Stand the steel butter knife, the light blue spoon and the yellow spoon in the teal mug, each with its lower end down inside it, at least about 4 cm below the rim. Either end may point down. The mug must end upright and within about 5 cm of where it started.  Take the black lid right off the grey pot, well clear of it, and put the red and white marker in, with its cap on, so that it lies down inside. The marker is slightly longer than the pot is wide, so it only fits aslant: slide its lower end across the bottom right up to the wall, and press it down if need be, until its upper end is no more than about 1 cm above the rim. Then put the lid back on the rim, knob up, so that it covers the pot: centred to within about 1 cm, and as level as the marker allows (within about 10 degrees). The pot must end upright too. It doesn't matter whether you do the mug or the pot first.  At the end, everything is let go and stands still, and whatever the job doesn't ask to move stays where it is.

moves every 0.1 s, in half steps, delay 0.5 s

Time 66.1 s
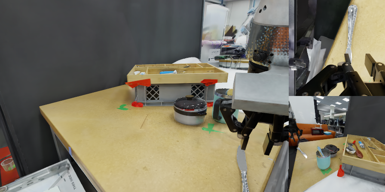C519 R550548314511597522410500544032e621399321

R499540494
R500566492
R498588489
R494600487492500499500
R489606484490502500500e408564544
R485594483488502500500e417558529
R485582485490502500500
R482560486492502500500
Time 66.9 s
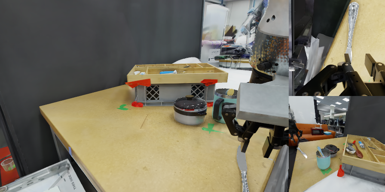C519 R551551315510596526410498543032e618400322

R484544487494502501500
R486536489494500501500e467522492
R488532490493500503500e472518485
R490530490494500501500
R494528489494502501500
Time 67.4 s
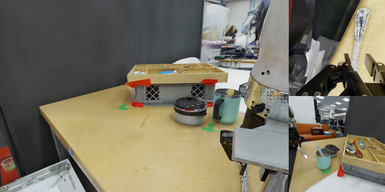C519 R552565315511596525410499543032e607407327

R494524491494502501500
R496524491494504501500e480514496
R496522491494502499500e482514497
R496520491492502499500
R496518489492504499500
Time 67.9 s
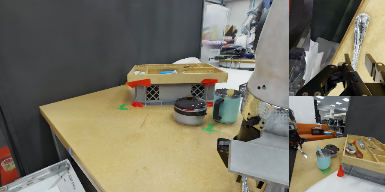C519 R551569314510596525409498542032e603409325

R496518489492504499500
R497518493494502499500
R499514494
R499508496
hold
